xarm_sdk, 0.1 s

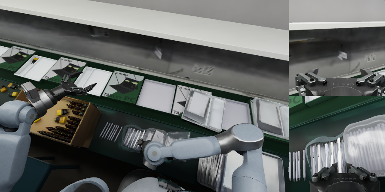R 287 144 62, 28 30 -91, -12 -93 -35, 19. L 425 439 428, 89 -38 -24, -40 -92 -1, 103. Camera 105 75 932, 50 15 -85, 28 -96 0
right.set_servo_cartesian([287.3, 143.9, 61.6, -159.2, -13.2, -12.5])
right.set_gripper_position(160)
left.set_servo_cartesian([425.1, 438.7, 428.1, -176.6, -76.0, -26.8])
left.set_gripper_position(850)

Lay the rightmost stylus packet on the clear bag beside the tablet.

right.set_servo_cartesian([289.3, 147.1, 57.9, -159.2, -13.2, -12.5])
right.set_gripper_position(159)
